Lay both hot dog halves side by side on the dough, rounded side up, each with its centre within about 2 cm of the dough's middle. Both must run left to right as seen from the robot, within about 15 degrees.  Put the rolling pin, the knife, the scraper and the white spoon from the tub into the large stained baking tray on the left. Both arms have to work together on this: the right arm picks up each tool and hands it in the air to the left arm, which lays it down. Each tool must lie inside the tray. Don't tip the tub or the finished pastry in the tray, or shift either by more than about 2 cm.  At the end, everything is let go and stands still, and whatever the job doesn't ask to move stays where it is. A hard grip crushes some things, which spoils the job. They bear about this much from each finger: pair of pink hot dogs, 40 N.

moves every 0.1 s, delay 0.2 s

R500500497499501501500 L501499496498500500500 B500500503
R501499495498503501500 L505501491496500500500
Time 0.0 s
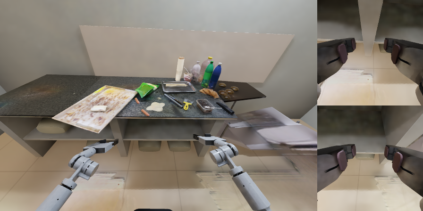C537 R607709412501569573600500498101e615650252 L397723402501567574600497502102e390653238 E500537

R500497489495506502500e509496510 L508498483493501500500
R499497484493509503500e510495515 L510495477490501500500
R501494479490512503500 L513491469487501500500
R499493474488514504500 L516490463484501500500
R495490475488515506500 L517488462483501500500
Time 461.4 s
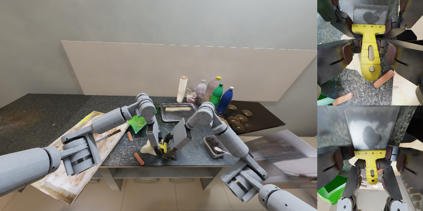C537 R515682360459591504487499401078e603624299 L507682360524597499494500400027e415599320 E500537

hold
hold
hold
hold
hold
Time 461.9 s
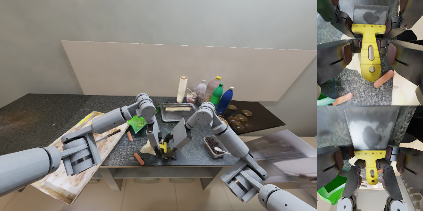C537 R515682360459591504487499401078e603624299 L507682360524597499494500400024e415599320 E500537

hold
hold
hold
hold
hold
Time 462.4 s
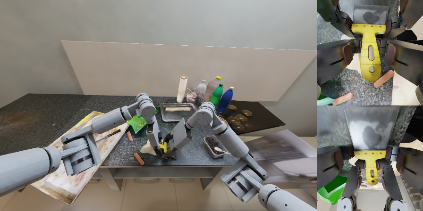C537 R515682360459591504487499401078e603624299 L507682360524597499494500400024e415599320 E500537

hold
hold
hold
hold
hold
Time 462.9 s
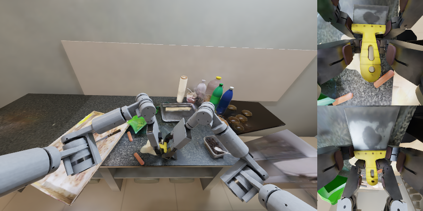C537 R515682360459591504487499401078e603624299 L507682360524597499494500400025e415599320 E500537

hold
hold
hold
hold
hold
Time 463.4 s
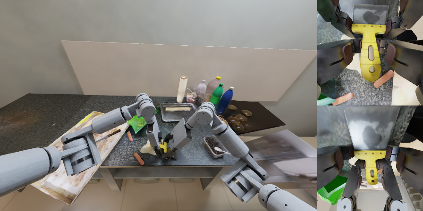C537 R515682360459591504487499401078e603624299 L507682360524597499494500400027e415599320 E500537

hold
hold
hold
hold
hold
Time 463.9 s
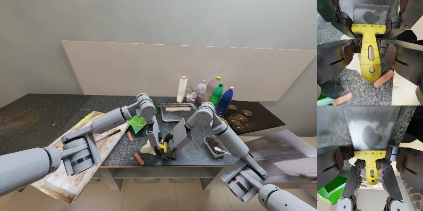C537 R515682360459591504487499401078e602624299 L507682360524597499494500400024e415599320 E500537

hold
R500499500500500497500 L500499500500500498500
R501498500500500494500 L501499500500500495500
R501496500500500493500 L501500500500500493500
R500495500500500492500 L500500499499500491505
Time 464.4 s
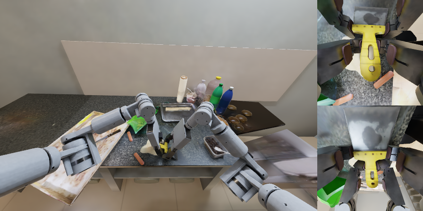C537 R516682360463593504487499401079e601622301 L509681360527596499494501400023e413601319 E500537

R500496501500500492500 L500500499499500492500
R499496501500500494500 L500500500500500493500
R500497500500500497500 L500500500500500496506
hold
hold
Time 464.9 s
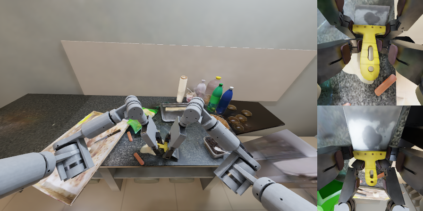C537 R516681360474596503487500401078e594617305 L508682360539592499494501400027e405607317 E500537

hold
hold
hold
hold
R500500500500500500525
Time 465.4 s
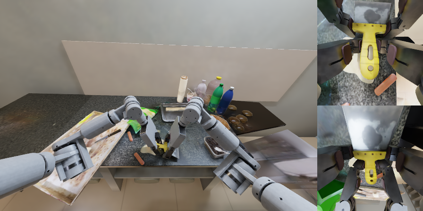C537 R517681360474596503487500401078e594616305 L509682360539592498494501400025e404608317 E500537

R500500500500500500525
R500499500500500500509
hold
hold
hold
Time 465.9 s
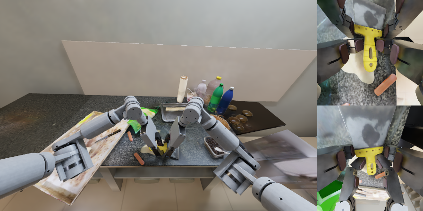C537 R517681360474596503487500401101e594616305 L509682360539592498494501400023e404608317 E500537

L500499500500500500506
hold
hold
hold
hold
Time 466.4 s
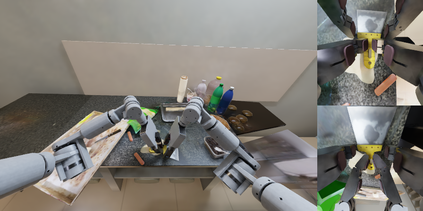C537 R517681360474596503487500401101e594616305 L509681360539592498494501400026e404608317 E500537

hold
hold
hold
hold
hold
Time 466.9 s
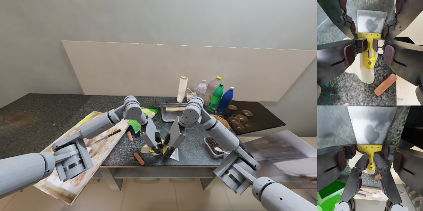C537 R517681360474596503487500401101e594616305 L509681360539592498494501400021e404608317 E500537

hold
hold
hold
hold
hold
